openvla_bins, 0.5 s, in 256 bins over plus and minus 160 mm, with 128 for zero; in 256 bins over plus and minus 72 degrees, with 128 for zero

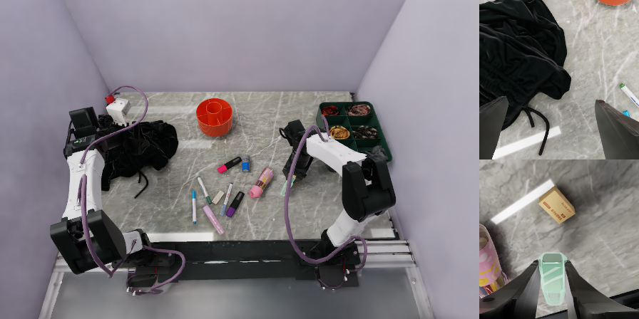R 195 66 997, 7 39 92, 86 44 -26, 25. L -344 -66 886, 31 -33 89, 94 22 -25, 86. Camera 956, 2 -50 -86

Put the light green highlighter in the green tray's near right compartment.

128 128 128 128 128 128 0 128 128 128 128 128 128 255
